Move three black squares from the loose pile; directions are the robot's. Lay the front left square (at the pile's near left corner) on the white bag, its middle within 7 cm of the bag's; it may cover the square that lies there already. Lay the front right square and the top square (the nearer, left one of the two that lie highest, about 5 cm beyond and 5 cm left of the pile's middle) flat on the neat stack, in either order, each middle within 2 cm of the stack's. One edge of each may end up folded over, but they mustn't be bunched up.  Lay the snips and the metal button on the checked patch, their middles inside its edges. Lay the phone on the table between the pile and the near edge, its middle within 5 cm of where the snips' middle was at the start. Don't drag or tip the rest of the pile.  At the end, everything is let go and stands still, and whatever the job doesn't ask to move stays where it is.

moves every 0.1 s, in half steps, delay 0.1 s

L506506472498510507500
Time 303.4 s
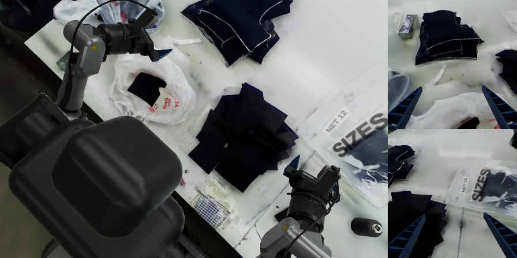C575 R589730281540557572586503450101e517719195 L474734389569560541552498415101e399723313

L514514445500520514500
L518514432500524517493e459484515
L518516432500522517493e450478523
L515518432501524518492
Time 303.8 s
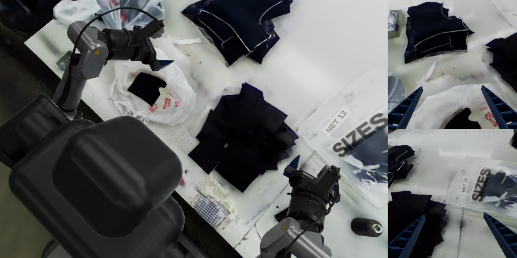C575 R589730281540557572586503450101e517719195 L477736377567568531539503408096e395721315

L517518431500524517500
L518516432500524517494e475476532
L519514434500524517500e472470543
L515516432501526518494
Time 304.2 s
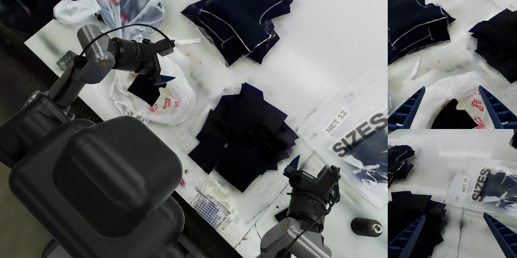C575 R589730281540557572586503450101e517719195 L479740365563575521525506403090e391718320

L517516431500526517500
L518514432500524517494e498468549
L518514432500524517500e498458564
L517514434500526517494
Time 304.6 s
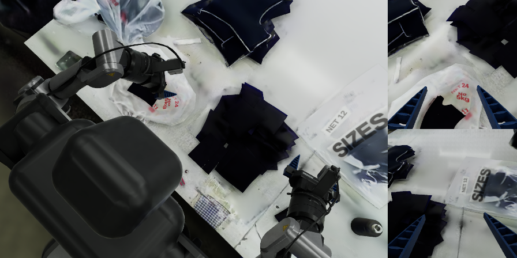C575 R589730281540557572586503450101e517719195 L483743351556583510508507401083e390712328

L515514432500526517500
L518514432500524517494e530456563
L518516432500524517495e540452564
L515518435503526517494
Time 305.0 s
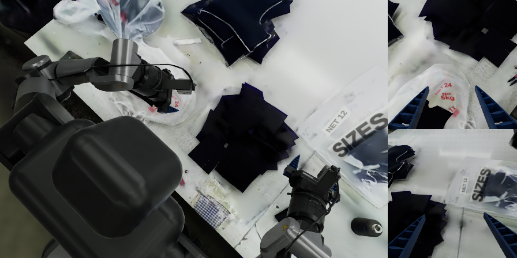C575 R589730281540557572586503450101e517719195 L486747335545589500488505401075e397704341

L515520438501526518500
L518522435500524517494e570464541
L519522439500524517495
L518526441501526518493
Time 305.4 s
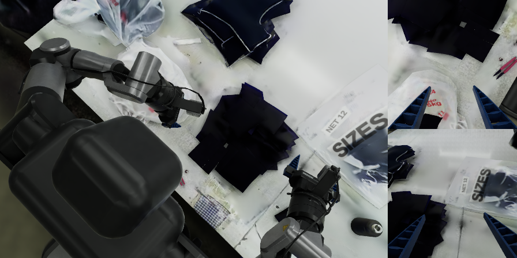C575 R589730281540557572586503450101e517719195 L489751324534594494473503404070e408698349

L519528439500526517495e586478514
L519530442504524516493
L521532447508520514495
L522536445507520513493
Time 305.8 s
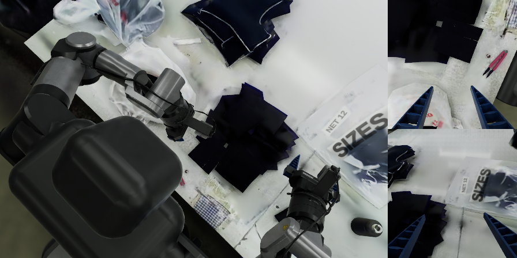C575 R589730281540557572586503450101e517719195 L494758310520598490455500411061e427695350

L522538448508522511495
L521540449510522513493e585486476
L522540451510520513495e585484470
L520538458508518511494
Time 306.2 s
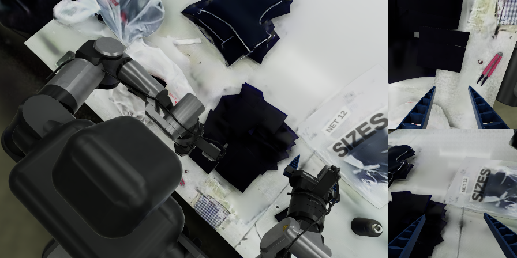C575 R589730281540557572586503450101e517719195 L498766300510599494443501418053e442694345

L516534465507516510500
L512530472506512509500e551482475
L507516485504506504500e537470492
L507512493504506501495
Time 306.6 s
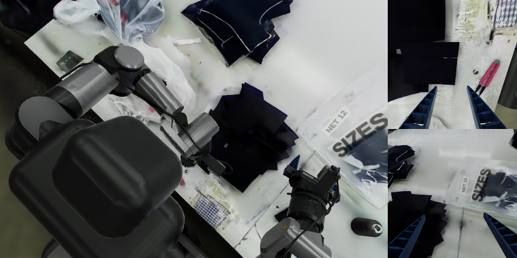C575 R589730281540557572586503450101e517719195 L500771294504600496436500423050e453693339

L509514489503506503495
L506516486501506504500e533476485
L506512489503506503500e534466489
L506508497506506503500
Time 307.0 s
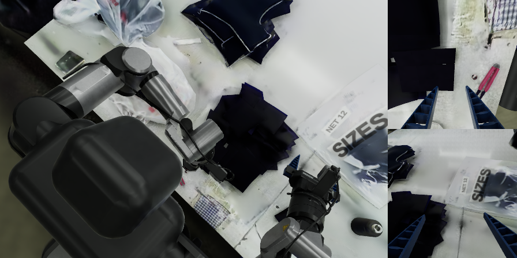C575 R589730281540557572586503450101e517719195 L502774291502600498433500426046e458689337

L504508493
L503508494501502501500
L503508494501504501500e526468492
L504508493e531462489
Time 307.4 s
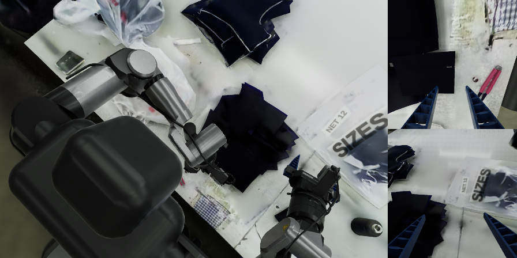C575 R589730281540557572586503450101e517719195 L502776289501600498431499428046e462687335

L506504503
hold
hold
hold
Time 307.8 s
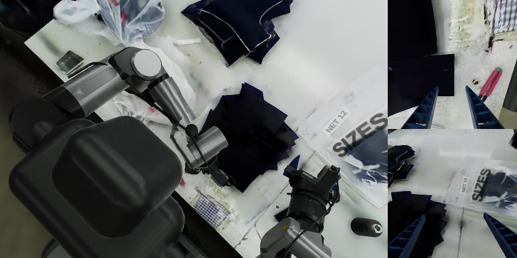C575 R589730281540557572586503450101e517719195 L503776289501600500430500428046e464684334

hold
L497526500501500501489
L496552501501502501489
L494540500500502503493
L496524501
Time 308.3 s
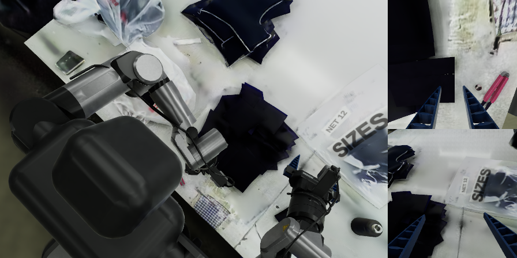C575 R589730281540557572586503450101e517719195 L503782290500600500430500429036e465686333

L500520500
L497514500500500500465e504498496
L499504499500500500466e504494499
L501500501501500499480
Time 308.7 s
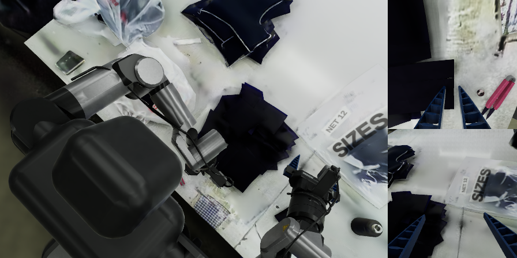C575 R589730281540557572586503450101e517719195 L503785290500600500430500428015e465687332

L500500500500500500492
L499500499500502500493
L499500499500500500493
L500488500
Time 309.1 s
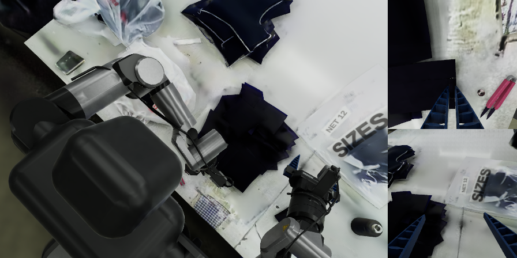C575 R589730281540557572586503450101e517719195 L503785290500600500430500428009e465686332

L500476500
L508450506
L513432510
L513454507
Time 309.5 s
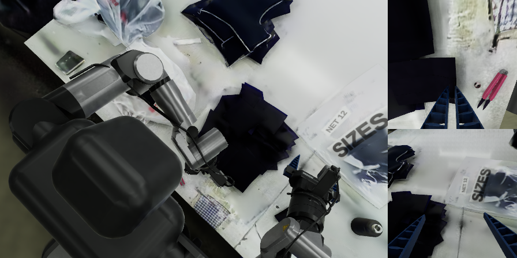C575 R589730281540557572586503450101e517719195 L503776290499600500430500428009e465683333

L506484503
L500498500
hold
hold
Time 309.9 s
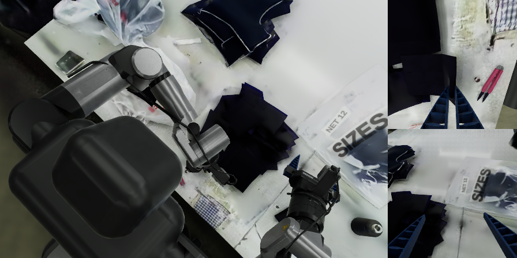C575 R589730281540557572586503450101e517719195 L504775291500600500430500429009e465680335

hold
L503472514
L501446527
L505436531
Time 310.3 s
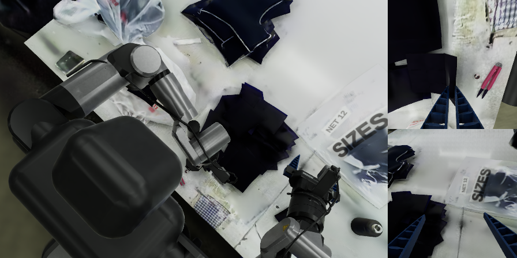C575 R589730281540557572586503450101e517719195 L504771292499600500430500428009e465678336

Re507490485 L504436530e495438524
Re509488480 L504434533e495430524
L505436537
L499440537
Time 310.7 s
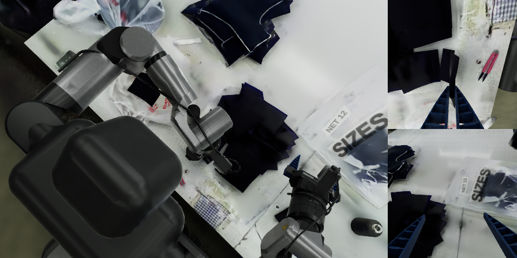C575 R589730281540557572586503450101e517718193 L504756300500600500430500428009e463666342

L497440540
L498460527e487448513
R473508498491494503500 L494466531e484446512
R445518495482488504500e515480466 L484462546
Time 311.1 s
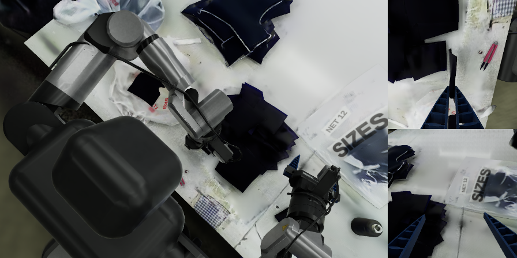C575 R588730281539558571587503450101e518717192 L503748305500600499430500428009e459658346

R432522496479484504493e520472461 L478464560
R432524493477484502493 L474470559500498500493
R432522493477484505492 L469480560e450468526
R434520495479486504495e533468474 L467488560500496500493e449470525
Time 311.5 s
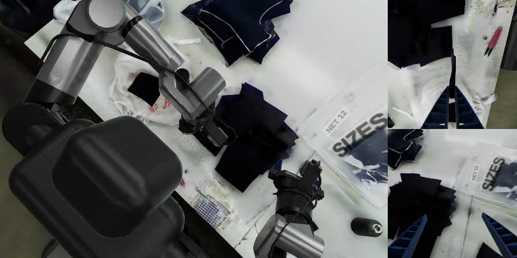C575 R575735280530569565591499459094e521713187 L499741317500600500431500428009e450651351

R434518498479486504493e540460472 L464494563
R432524493477482502495 L462500562500496500493
R434522495477482502494 L461502560
R434518498479484504500e547466499 L459502562500496500493
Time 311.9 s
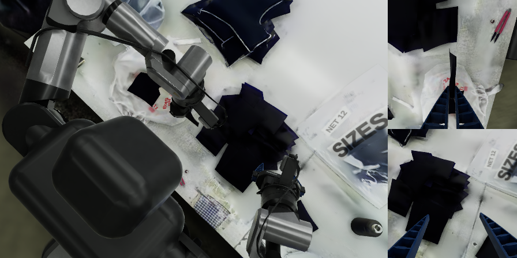C575 R560740278520581555596497471086e528707184 L491740331500600500432500427009e438647357

R435516499480484503494e555458502 L459502562
R435520496479482501495 L459502562499496501493
R434520495479484504494 L462502562
R434518498479484504500e566448528 L462502562500494500493
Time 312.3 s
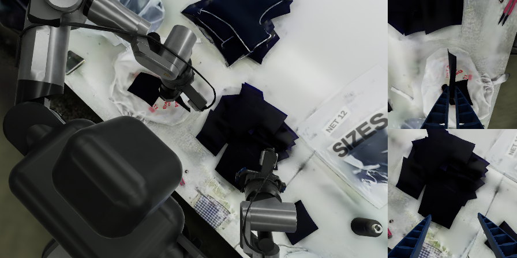C575 R546744277512589544598497481079e538701187 L483740343500600500433500426009e427646359

R435520496477484502494e576436535 L461502563501494501493
R438520496479482501495 L461502563
R438520496480482503493 L461502563500494500493
R438522496479482504495e553452572 L459502562500494500493
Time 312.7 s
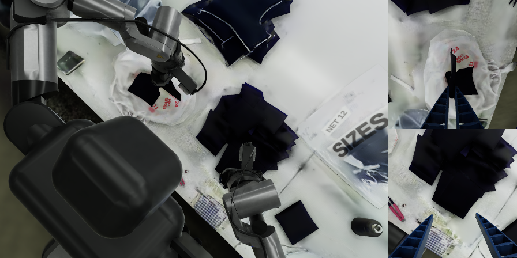C575 R534748276505595532600498490073e548693195 L477739354500600500435500424009e419646360

R442526498477484502494e547456583 L455506557
R445526501479484501500 L452510554500494500493
R442528500486480500494 L447526529
R442530500490478498500 L443538502
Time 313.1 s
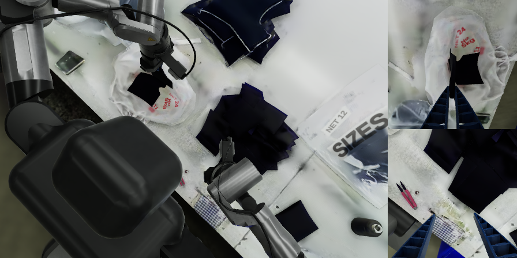C575 R521754276500598518600500502065e555687210 L468741365500600501437501422009e410646360

R442532498492480497494e503496567 L447546474
R443534499492480497500e499498571 L452548465
R445536501492478497495 L458550460
R445538501492478497500 L460552461
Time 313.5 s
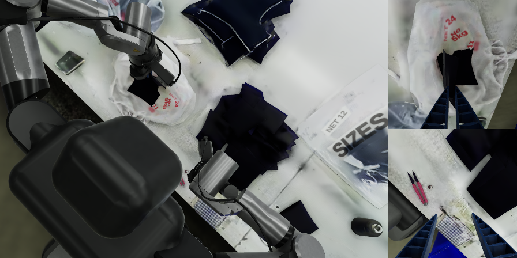C575 R507761275499599511598499519058e554688225 L458751360501600501438501422009e404648360

R443538499492478497495e479512568 L461556463
R446540499492480497500e478508569 L462558464
R446540502494480497494 L464558463
R448540501494480497500 L465560461
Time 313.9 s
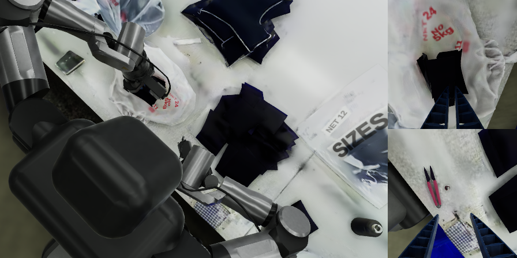C575 R497768275499600506595499531053e550692237 L452760355501600501438501422009e401651360

R445540498492480497495e464510566 L475548474e493536501
R449538499492482497500e466498569 L485534484e494532500
R472524502496486499500 L497518494
R493510501 L499508499499500501521
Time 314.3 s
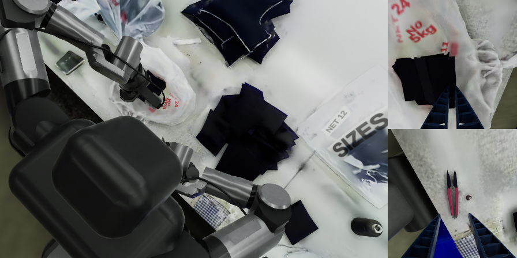C575 R486776275500600500589500545048e543694248 L448769350500600500437500422009e401657360

Re501490510 L501502501500500500521
Re500492508 L500502500500500500515
hold
hold
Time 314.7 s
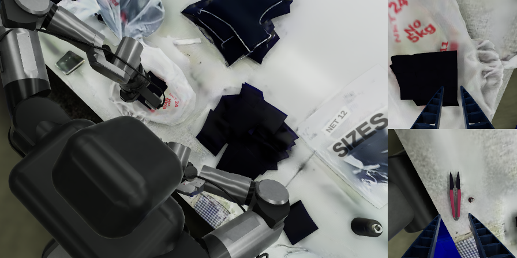C575 R486777275500600500589500545048e543693250 L448769350500600500438500422028e401657360

hold
hold
L500486500
L500472500
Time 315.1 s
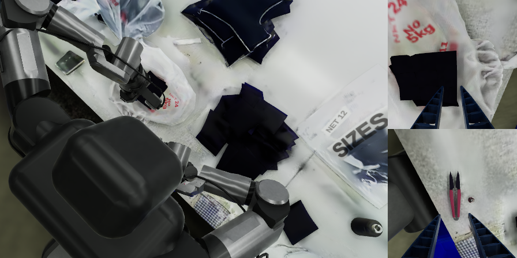C575 R486777275500600500589500545048e543693250 L448769350499600500437500422028e401657360

Re502472525 L503466503
Re502464531 L501470501
R506498503 L501476501
L501480501
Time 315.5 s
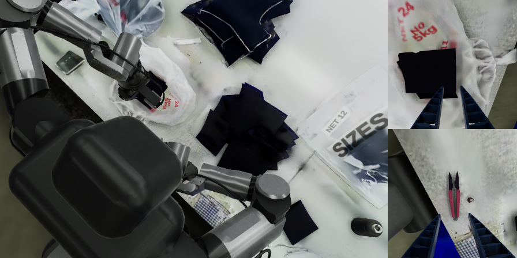C575 R486777275500600500589500545048e543690253 L448764350499600500437499422028e399654360

L501484501
Re500474523 L501486501
Re498472524 L500486500
L500486500
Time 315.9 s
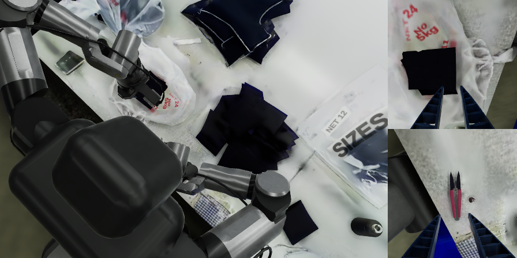C575 R486777275500600500589500545048e543688254 L448760350499600500437500422028e398652359

L500488500
L501490501
L501494501
hold
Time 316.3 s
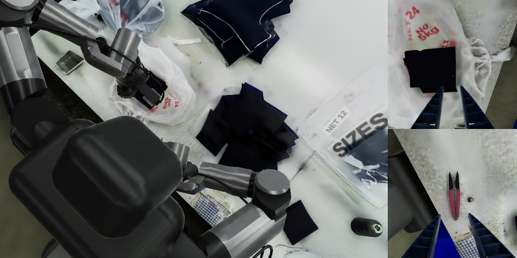C575 R486777275500600500589500545048e543687255 L448759350500600500437500422028e398651359

hold
hold
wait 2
R491508520500500500492
R482514539500500500492
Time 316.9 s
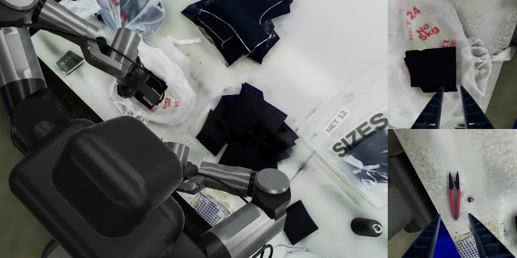C575 R486777275500600500589500545046e543686256 L448758350500600500437500422028e398651359

R484528544501500499492
R488534531
R496526513
R500520503
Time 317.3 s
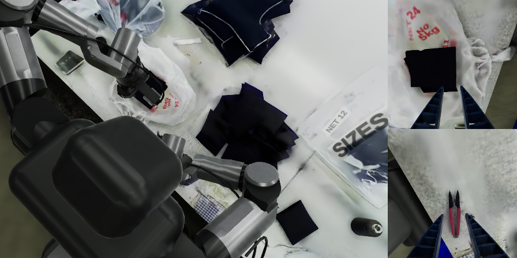C575 R483782282500600500589500545038e538689260 L448758350500600500437500422028e398651359

R501522501
R500516500500500500463
R500506500500500500463
R501502501500500500476
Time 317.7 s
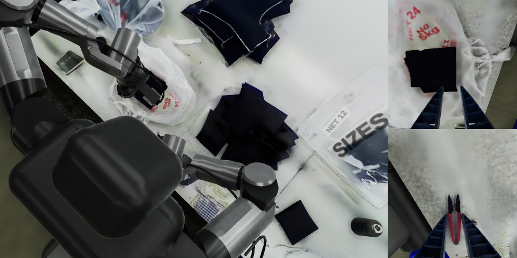C575 R483785282500600500589500545014e537690260 L448758350500600500437500422028e398651359

R501502501500502500487
R501502501500502500487
R501502501500500500487
R500494500
R500486500
R501470501
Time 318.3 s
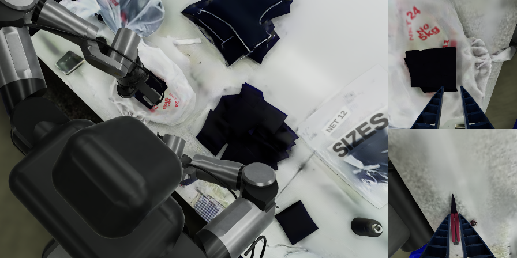C575 R482784282500600500589500545014e537690260 L448758350500600500437500422028e398651359

R504462504
R503474503
R503490503
hold
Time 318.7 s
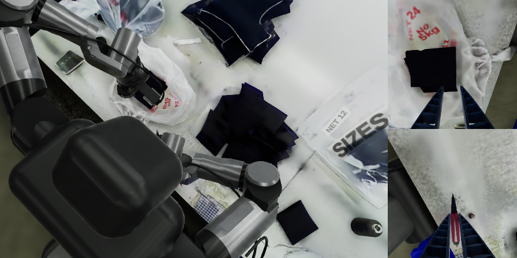C575 R482779282500600500589500545014e539688260 L448758350500600500437500422028e398651359

hold
hold
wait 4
R516498479
R530494459
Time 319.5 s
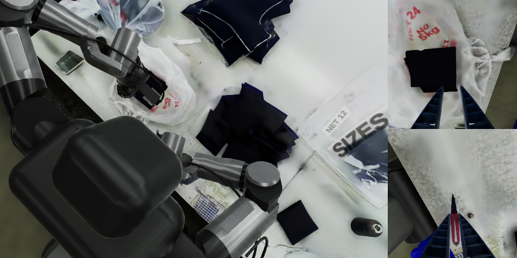C575 R484779281500600501589500545014e540687258 L448758350500600500437500422028e398651359

R539496448500494500490
R538500447499488501490
R536502445499484501490
R538502447500482500490
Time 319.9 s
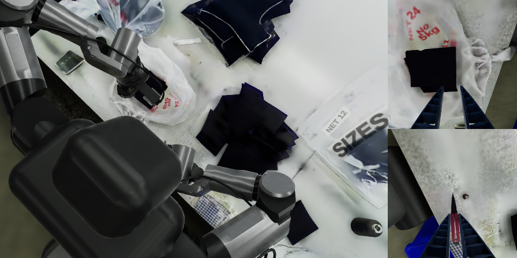C575 R491778273500600501586500551014e547684252 L448758350500600500437500422028e398651359

R536502445499482499490
R536500445497482500490
R538500447499482501490e531494431
R540500447500482500490e531500420
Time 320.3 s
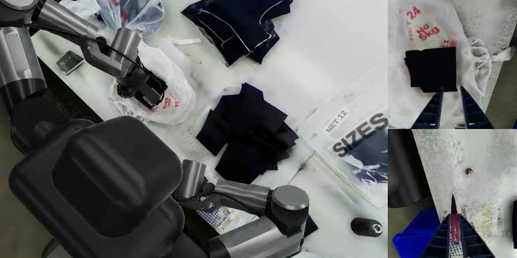C575 R500778262501600501577499564014e554680241 L448758350500600500437500422028e398651359

R535506444499484501490
R533508445499482501490
R533520448499488501490e513506418
R529528452e504520415
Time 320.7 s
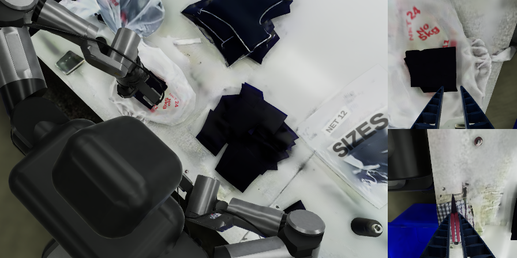C575 R508779252500600501568499574014e558679228 L448758350500600500437500422028e398651359

R516522468
R503516486
R499516499e490526476
R497512497500500500519e490524479
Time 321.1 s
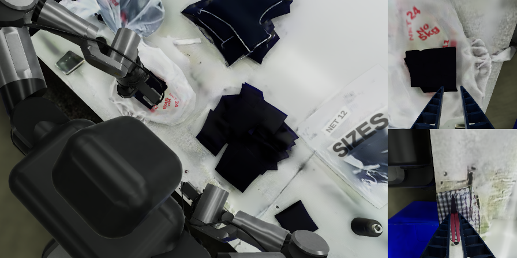C575 R510783248500600500568500573014e558681219 L448758350500600500437500422028e398651359

R496506496500504500519
R497502500500502500515
hold
hold
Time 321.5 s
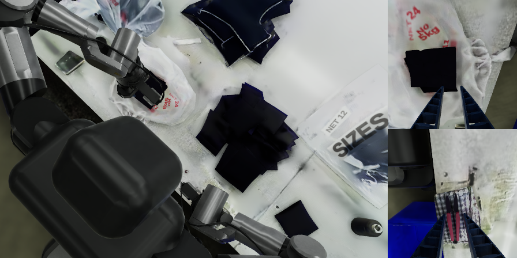C575 R510784248500600500569500572031e557684217 L448758350500600500437500422028e398651359

hold
hold
R499488499
R500476500
R500460503
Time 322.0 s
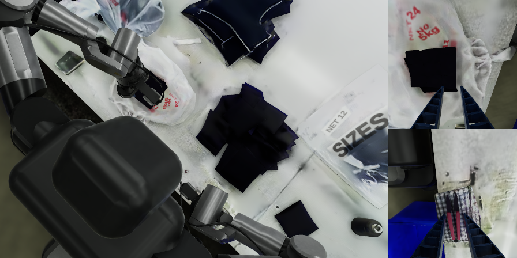C575 R510782247500600500569500572031e558683217 L448758350500600500437500422028e398651359

R501450504e507478487
R501466504e504488487
R500488503
hold
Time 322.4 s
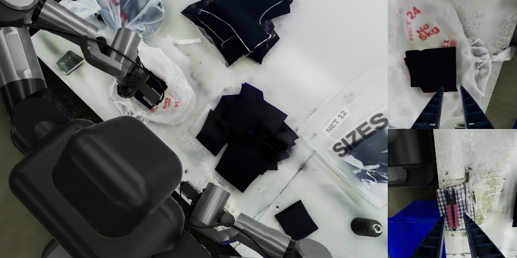C575 R510776248500600500569500572031e559680216 L448758350500600500437500422028e398651359

hold
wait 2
R488504522500502500500
R477508545500504500500
R469508560501506501500
